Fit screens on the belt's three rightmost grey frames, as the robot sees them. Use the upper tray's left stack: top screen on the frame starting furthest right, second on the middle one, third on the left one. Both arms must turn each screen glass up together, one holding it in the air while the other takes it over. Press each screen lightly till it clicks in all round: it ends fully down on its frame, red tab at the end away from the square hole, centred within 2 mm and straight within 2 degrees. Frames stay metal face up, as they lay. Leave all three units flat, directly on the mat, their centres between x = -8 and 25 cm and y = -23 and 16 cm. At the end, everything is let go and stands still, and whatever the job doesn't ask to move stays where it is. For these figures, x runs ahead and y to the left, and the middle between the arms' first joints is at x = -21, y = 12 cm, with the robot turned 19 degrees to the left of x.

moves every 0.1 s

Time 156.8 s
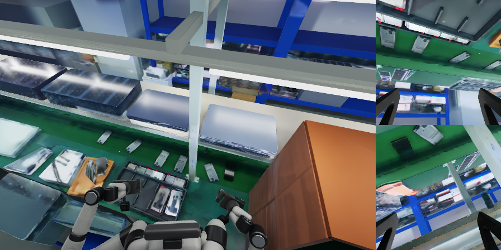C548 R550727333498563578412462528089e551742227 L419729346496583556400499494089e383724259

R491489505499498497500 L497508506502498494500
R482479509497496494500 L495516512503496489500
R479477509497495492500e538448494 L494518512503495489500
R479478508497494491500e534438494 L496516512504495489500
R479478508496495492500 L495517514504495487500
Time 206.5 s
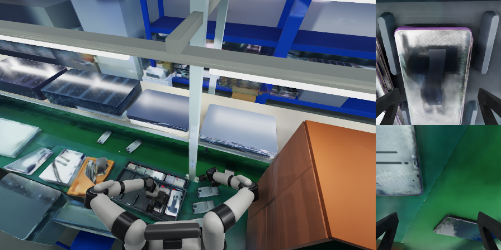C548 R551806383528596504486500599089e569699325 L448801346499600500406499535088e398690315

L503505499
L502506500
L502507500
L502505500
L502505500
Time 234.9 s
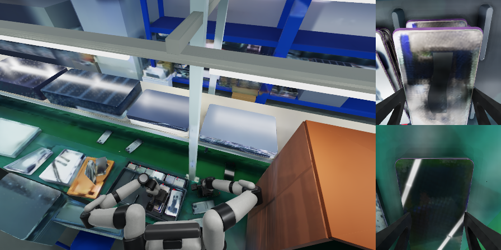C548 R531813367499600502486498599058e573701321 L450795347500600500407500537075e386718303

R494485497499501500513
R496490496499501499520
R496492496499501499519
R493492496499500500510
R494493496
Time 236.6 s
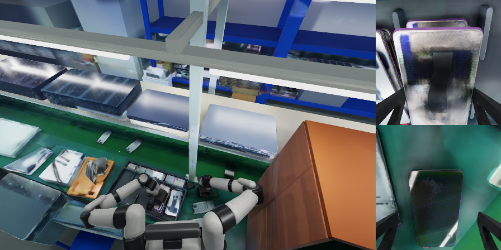C548 R525804366499600502486498599088e572697321 L450795347500600500407500537075e386718303

hold
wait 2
R487491499499495504500 L501497501496495494490
R475482499499490508500 L502493502492491488490
R470477501500488510500 L498492505491489486490
R475477502500488509500 L497494503491490486490
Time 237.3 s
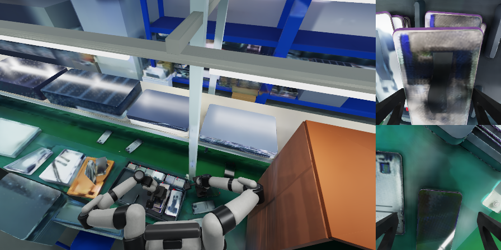C548 R515798363489599497474500596088e572694321 L451791348518598492405520526075e385717302

R476478503501490509500 L499495500490491486490
R474478505503491511500 L499494501490490486490
R474480503503492512500 L499493503491490486490
R477481502502493513500 L498493502490490486490
R476481502502494514500 L499494501490490486490
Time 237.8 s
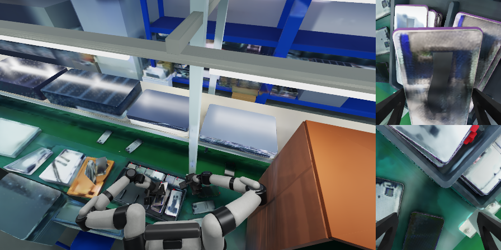C548 R501788363470595495459491591088e574691319 L452786350546587483412547505075e384717300

R476482502502494514500 L499493502491490485490e498510493
R474483500502494514500 L500493503490490485490e498511494
R474483500503494514500 L500495501489490486490
R474482500503494514500 L501495500490490486490
R475483500502494514500 L502492501491490485490
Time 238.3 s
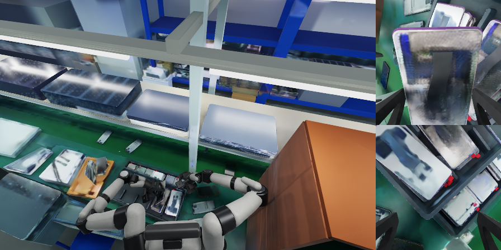C548 R488779361449586492451479585088e575692318 L454781351571568481429568481075e383720298

R474482501502494514500 L500493503490490485490
R474483501502494514500 L498494503490490485490
R474482501502494514500 L500494503490490485500
R475483500502494514500 L501495501490490485500
R479485501502495515500 L501495502490490485500
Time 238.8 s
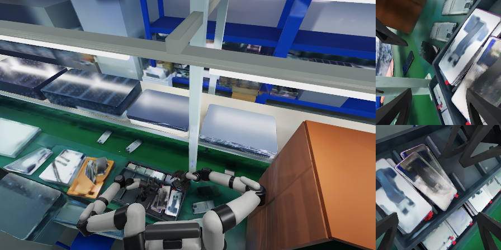C548 R474770359431571486448465578088e574696320 L453777353589543487455579459061e383723296

R500500500500500500500 L500500500500500500500
R500500500500500500500 L500500500500500500500
R496495500501498503500 L501495502499499497500
R497495501501499503500 L499500501499498498500
R500499502 L500502499
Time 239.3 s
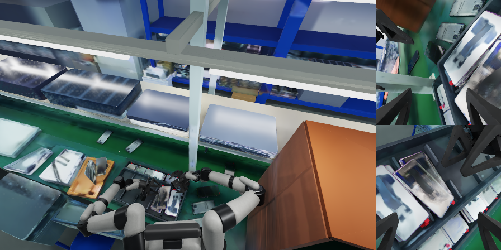C548 R473769359430570484447464577088e574697320 L453776354591540488459580457061e384724296

R500500502 L500502498
R501500503
R500500502
R500500502
R500499502
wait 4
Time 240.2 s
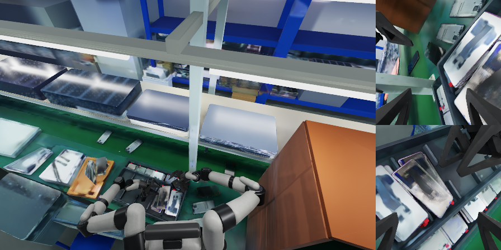C548 R473769359429569485447463577088e574697320 L454776353591540488459580457061e384724296

L499504502502503507521
L497508503505505514521
L496509505507506517512
L497509504507506516500
L495513503506506517500
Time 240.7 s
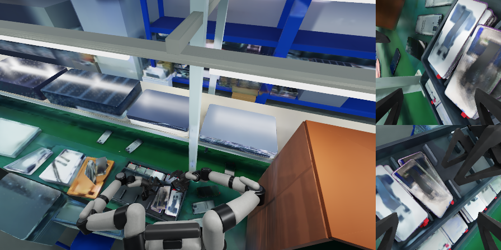C548 R473769359429569485447463577088e574697320 L452781355578561485438571468081e383720298

L496512502506506517500
L498511504507505517500
L499510503507506517500
L499510503506506517500
L499510504506506517500e502503503
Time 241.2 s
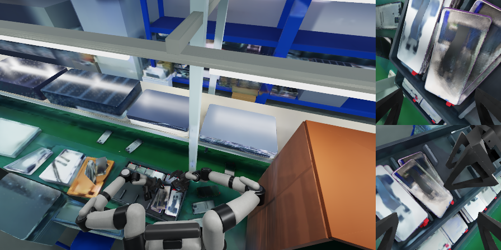C548 R473769359429569485447463577088e574697320 L450787356553584486415550482081e384718300

L503512505507507516500e505510505
L505516505507507515500
L507518504506507514500
L509516502505507511500
L509510504504506508500
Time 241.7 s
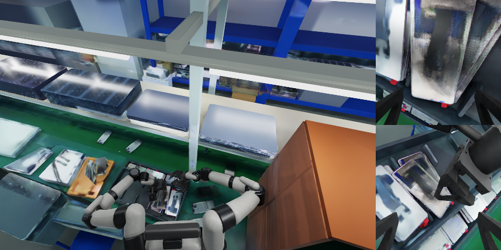C548 R473769359429569485447463577088e574697320 L452795359529595490404529497081e387723303

L505506502502504505500
L505505502502503504500
L502507502502503506500
L504507501501503505500
L504506502501502504500
